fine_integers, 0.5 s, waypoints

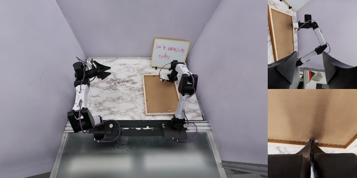R 423 -355 32, -1 5 -100, 98 18 0, 0. L 328 214 326, 61 -78 -12, 2 -13 99, 59. Camera -187 38 959, 49 -1 -87, 0 -100 1
42261,-35452,3153,-19886,-23795,-482,0,32780,21396,32608,16424,5030,5444,5945

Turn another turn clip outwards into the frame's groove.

42127,-35513,3745,-19879,-23771,-418,0,32767,21430,32596,16398,5070,5523,6006
